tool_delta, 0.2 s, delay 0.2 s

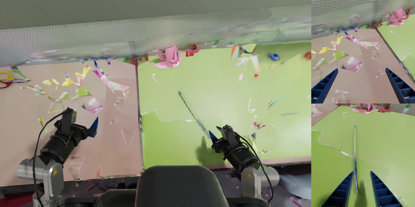R 243 955 145, -36 64 68, 88 -2 47, 36. L -316 851 189, 21 58 79, 97 -1 -25, 101. Camera 1023, -2 96 28, 100 2 0

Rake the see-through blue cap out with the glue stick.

R468476524504491498501
